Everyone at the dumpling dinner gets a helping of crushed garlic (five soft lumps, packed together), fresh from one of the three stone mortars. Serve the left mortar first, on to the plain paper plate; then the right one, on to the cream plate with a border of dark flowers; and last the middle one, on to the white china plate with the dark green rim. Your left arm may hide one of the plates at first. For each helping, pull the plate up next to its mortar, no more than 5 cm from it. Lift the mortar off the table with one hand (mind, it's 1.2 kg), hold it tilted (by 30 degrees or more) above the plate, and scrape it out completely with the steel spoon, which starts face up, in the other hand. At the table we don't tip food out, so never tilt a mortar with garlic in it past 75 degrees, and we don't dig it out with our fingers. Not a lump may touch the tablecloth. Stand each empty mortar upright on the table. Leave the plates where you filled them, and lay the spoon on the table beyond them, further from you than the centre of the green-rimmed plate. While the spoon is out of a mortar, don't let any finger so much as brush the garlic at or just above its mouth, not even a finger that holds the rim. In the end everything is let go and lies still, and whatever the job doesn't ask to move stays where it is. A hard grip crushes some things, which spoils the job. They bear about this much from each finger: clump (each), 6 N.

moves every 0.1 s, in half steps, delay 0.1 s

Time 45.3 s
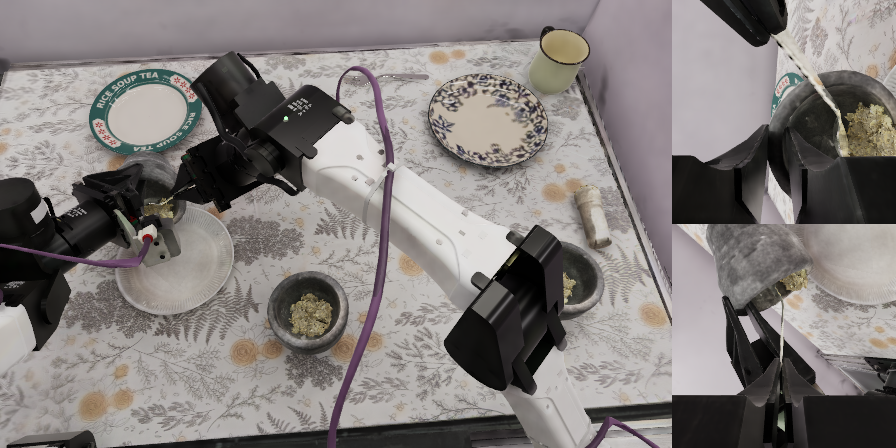C562 R451641336442578524545556430002 L436649349555529579512590459016

R532524455485498487499 L495452516526498503490
R532518449485496487499 L495450518526498503490
R536512448487496487499 L495450518526498503490
R536504446487496487499 L495450518526498503490
R540496446488498489499 L495450518526498503490
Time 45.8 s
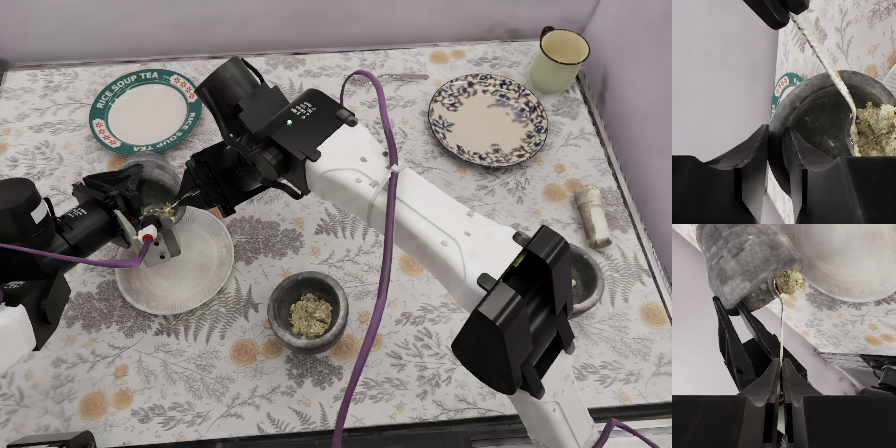C562 R453642334443579523546554429002 L436649349555529578512590458016

R543492444488498489499 L495450518526498503490
R550486448492498492499 L495450518526498503490
R554482454496500494499 L495450518526498503490
R560478457508500500499 L495450516526498503490
R566476461520500507499 L497450516526498503490
